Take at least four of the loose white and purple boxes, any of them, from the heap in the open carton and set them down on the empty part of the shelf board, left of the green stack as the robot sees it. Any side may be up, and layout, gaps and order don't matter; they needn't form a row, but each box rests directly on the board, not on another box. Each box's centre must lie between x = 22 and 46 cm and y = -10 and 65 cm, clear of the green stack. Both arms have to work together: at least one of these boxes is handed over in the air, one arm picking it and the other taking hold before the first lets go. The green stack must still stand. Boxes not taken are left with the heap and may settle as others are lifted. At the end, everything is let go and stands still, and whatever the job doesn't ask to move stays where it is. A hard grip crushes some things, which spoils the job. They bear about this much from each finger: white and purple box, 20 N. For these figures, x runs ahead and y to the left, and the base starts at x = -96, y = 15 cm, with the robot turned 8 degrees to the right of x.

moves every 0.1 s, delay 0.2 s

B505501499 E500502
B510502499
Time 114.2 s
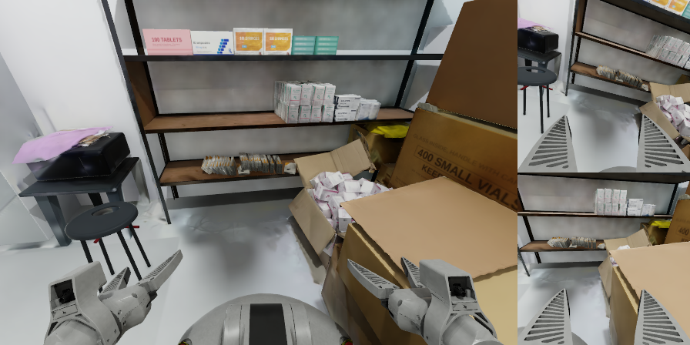C530 R569610332498541591600497504118e552562173 L437608331497538592595471515119e458561170 E500530

B515503499
B518504500
B520505500
B520506500
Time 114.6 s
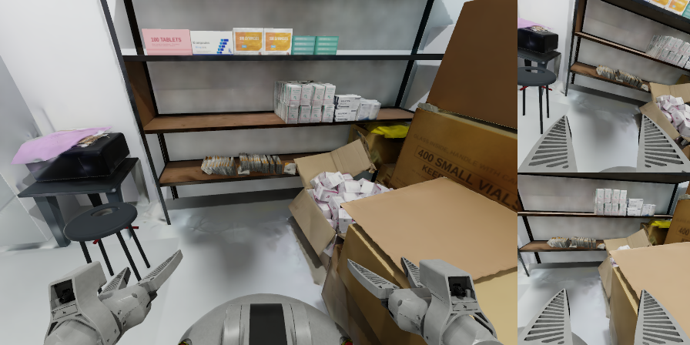C530 R569610333498541591600497504118e552562174 L436608332497538592595471515119e458561171 E500530

B521506500
B521506500
B521506500
B521506500
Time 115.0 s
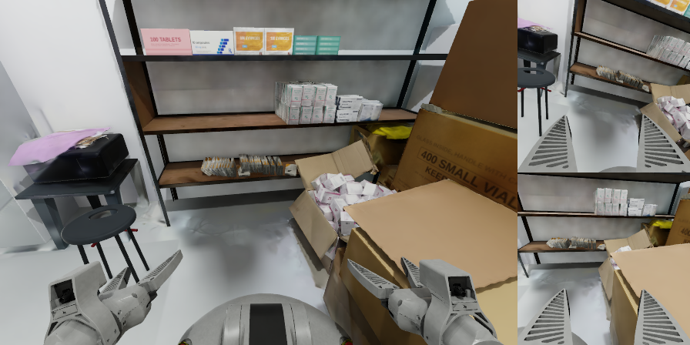C530 R569611335498541591600497503118e551563176 L436609334497538592595471515119e457562173 E500530

B521506500
B521506501
B521506501
B521506500
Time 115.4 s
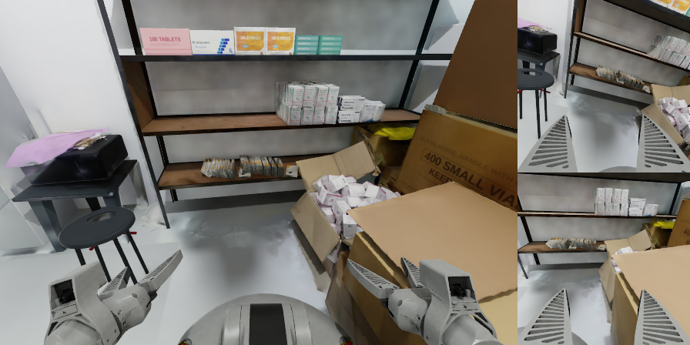C530 R572614336499541591600497502118e552567177 L439612337498538592595471514119e458566175 E500530

B521505500
B521505500
B521505500
B520506500
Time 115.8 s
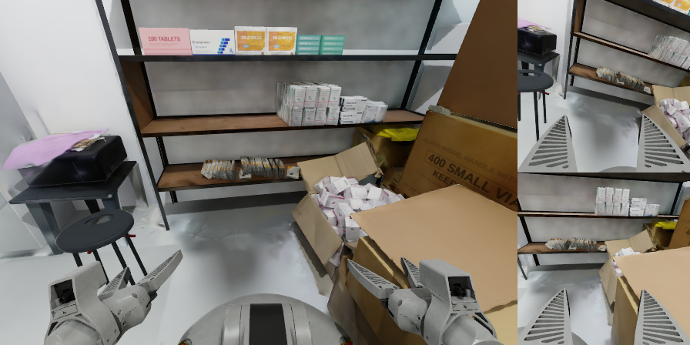C530 R570610337499541591600497502118e550563177 L437608337498538592595471514119e456562176 E500530

B520506501
B520506501
B521506500
B521506500
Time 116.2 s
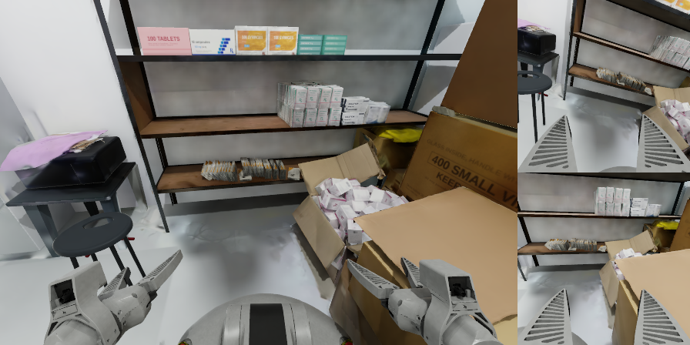C529 R570611334498541591600497503118e552563174 L438609333497538592595471514119e458562172 E500530

B521506501
B521506501
B521506501
B521506500
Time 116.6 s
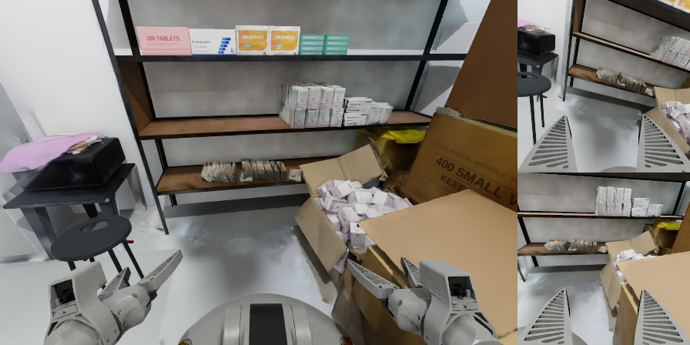C530 R569609335498541591600497503118e550561176 L436607335498538592595471514119e457560174 E500530

B521506500
B521506501
B521506501
B521506501
